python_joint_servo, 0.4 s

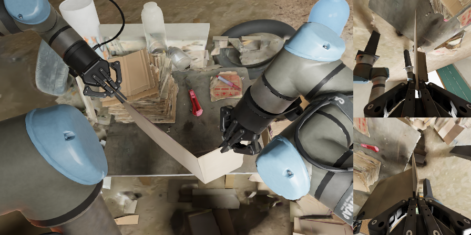R joints -46 -75 -111 -67 110 104, 352 -25 315, -4 40 -92, -85 -50 -18, 4. L joints -66 -107 -71 -136 64 -10, 486 249 339, -38 -65 -66, 75 -63 19, 4. Camera 0 6 864, 62 13 -77, 8 -99 -10
right.servo_j([-0.805, -1.318, -1.946, -1.164, 1.915, 1.822])
right.gripper.move(0.004)
left.servo_j([-1.153, -1.867, -1.246, -2.376, 1.120, -0.173])
left.gripper.move(0.004)

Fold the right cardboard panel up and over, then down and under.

right.servo_j([-0.826, -1.227, -2.063, -0.972, 1.853, 2.141])
right.gripper.move(0.000)
left.servo_j([-1.052, -1.784, -1.380, -2.330, 1.025, -0.220])
left.gripper.move(0.000)
